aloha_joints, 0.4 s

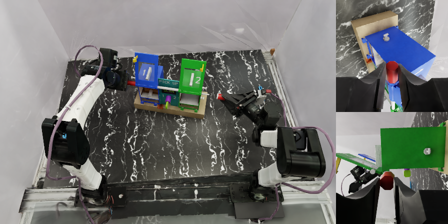R joints -7 85 19 63 -42 90, 342 -206 187, 82 57 -4, -4 -1 -100, 23. L joints -11 97 86 -46 -4 -89, 424 197 200, 55 -4 -83, 81 -19 55, 18. Camera -184 18 967, 51 1 -86, -2 -100 -3
[-0.198, 1.687, 1.498, -0.802, -0.069, -1.547, 0.20, -0.124, 1.476, 0.330, 1.104, -0.730, 1.564, 0.26]

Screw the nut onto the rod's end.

[-0.198, 1.687, 1.498, -0.802, -0.069, -1.547, 0.06, -0.072, 1.514, 0.341, 1.189, -0.717, 1.594, 0.10]
